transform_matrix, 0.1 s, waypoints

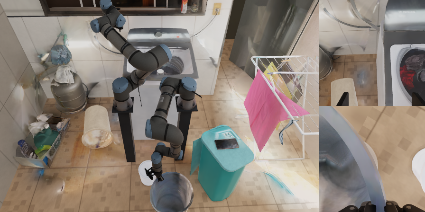R -408 -25 348, -12 -8 -99, 84 52 -14, 7. L 376 302 1262, 48 -1 -88, -3 -100 -1, 88. Camera -1206 22 2107, 68 -3 -73, -3 -100 1
right matrix: -0.531 0.839 -0.119 -0.408 0.847 0.525 -0.079 -0.025 -0.004 -0.143 -0.990 0.348; gripper: 0.007
left matrix: 0.875 -0.029 0.484 0.376 -0.028 -1.000 -0.009 0.302 0.484 -0.005 -0.875 1.262; gripper: 0.088

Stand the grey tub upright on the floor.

right matrix: -0.528 0.840 -0.123 -0.406 0.849 0.524 -0.068 -0.025 0.007 -0.140 -0.990 0.342; gripper: 0.000
